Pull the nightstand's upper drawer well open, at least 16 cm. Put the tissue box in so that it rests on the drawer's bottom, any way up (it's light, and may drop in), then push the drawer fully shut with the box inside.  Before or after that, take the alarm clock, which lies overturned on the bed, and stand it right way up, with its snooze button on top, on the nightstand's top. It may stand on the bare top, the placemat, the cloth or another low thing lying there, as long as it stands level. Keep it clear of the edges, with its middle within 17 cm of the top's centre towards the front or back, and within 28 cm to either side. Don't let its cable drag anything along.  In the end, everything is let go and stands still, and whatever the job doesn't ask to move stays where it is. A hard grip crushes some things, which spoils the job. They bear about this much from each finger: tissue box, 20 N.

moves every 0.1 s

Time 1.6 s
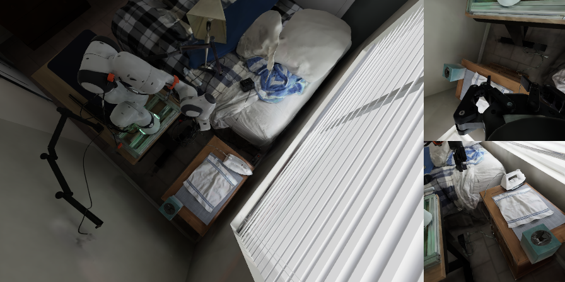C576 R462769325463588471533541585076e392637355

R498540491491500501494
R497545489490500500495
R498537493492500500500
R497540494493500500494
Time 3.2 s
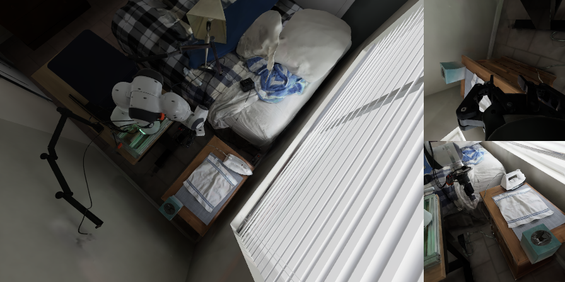C576 R453815315467577445530563571064e431656332

R501543489494499495500
R500547487493498494500
R500539490494499495500
R499542489494499495500
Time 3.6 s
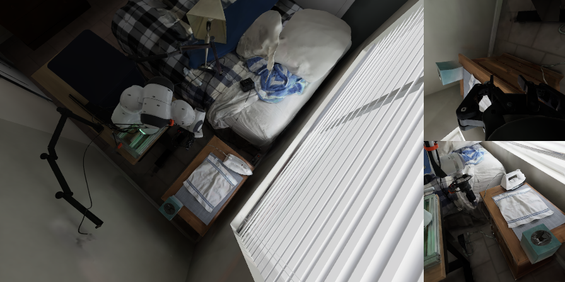C576 R451825312471575441531566568064e439664330

R500543488494498494500
R500547485493497492500
R500539488494498494500
R498541487494498493500
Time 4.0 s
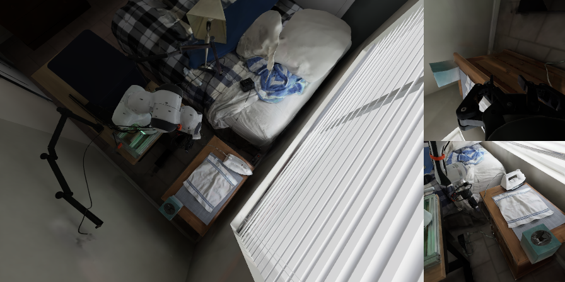C576 R449837309476573436534568565064e447675329

R499542485493498493500
R499546481492497491500
R500537484493497493500
R499539482493497493500
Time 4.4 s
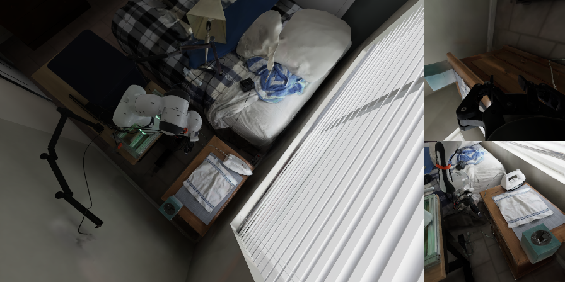C576 R447847305482571432536569563064e453685328

R500540480492496492500
R500542478491496491500
R500536481492496492500
R500534483493496492500
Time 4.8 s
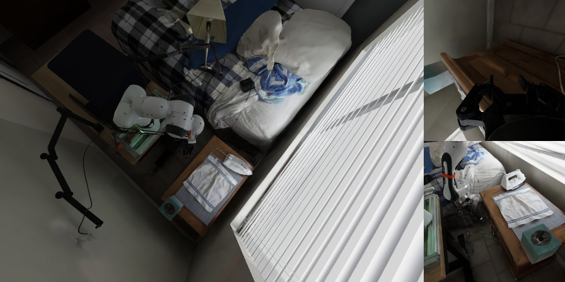C576 R446858300489568427539570560064e457698329

R502529484493496493500
R503525484494496493500
R504521485495497494500
R504518487495497494500
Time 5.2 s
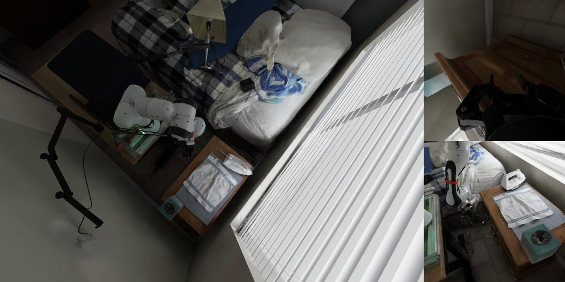C576 R445865297494565425541571558064e459706329

R504514489496498495500
R504512490496498495500
R503511491496497496500
R503510491497497496500
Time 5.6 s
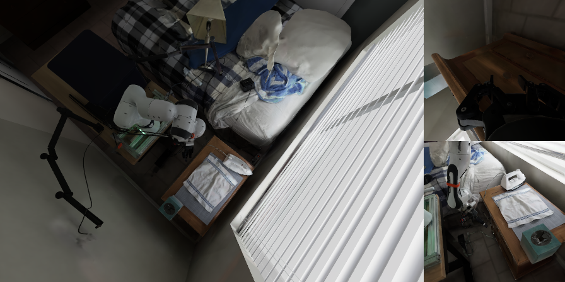C576 R445869295497563423543571556064e460711329

R503510492497497496500
R503508493497498496500
R504505494497498497500
R504503496498498498500
